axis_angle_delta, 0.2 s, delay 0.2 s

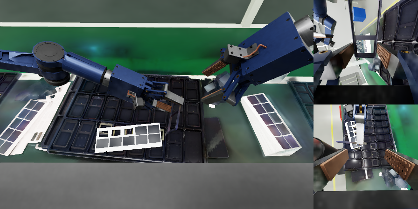R 253 -111 254, 14 54 -83, 98 -17 5, 74. L 248 -44 182, -18 -90 -39, 8 38 -92, 48. Base. Head 0 57. Camera 22 2 533, 55 1 -84, 0 -100 -1

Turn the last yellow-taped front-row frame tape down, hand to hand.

right position: 0.3 -2.3 -0.2; rotation: -0.95 0.17 0.25 10.1; gripper: 7.5
left position: -0.7 -1.3 -1.6; rotation: 0.95 -0.27 0.17 11.3; gripper: 4.3
base: 0.0 0.0 0.0
